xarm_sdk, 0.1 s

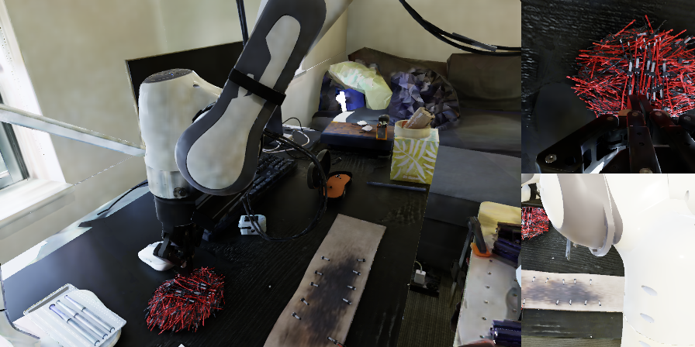R 565 261 64, 6 2 -100, -17 99 1, 4. Camera 158 611 497, 50 -75 -44, -84 -54 -5
arm.set_servo_cartesian([565.2, 261.0, 64.4, 179.5, 3.6, -170.4])
arm.set_gripper_position(41)

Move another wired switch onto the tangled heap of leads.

arm.set_servo_cartesian([567.7, 264.6, 49.4, 179.7, 3.1, -169.9])
arm.set_gripper_position(25)
